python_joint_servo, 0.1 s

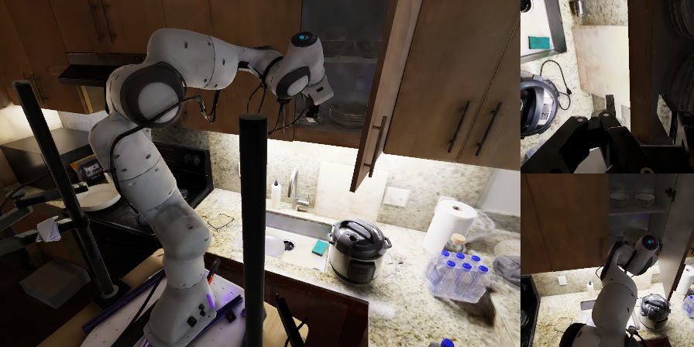R joints -21 -17 0 -119 24 139 56, 589 -178 927, 66 1 -76, 75 3 66, 45. Camera -332 -444 1182, 77 43 -48, 49 -87 0
arm.servo_j([-0.364, -0.295, -0.006, -2.084, 0.418, 2.423, 0.969])
arm.gripper.move(0.045)

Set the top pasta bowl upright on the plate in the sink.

arm.servo_j([-0.381, -0.145, 0.023, -1.898, 0.350, 2.407, 1.089])
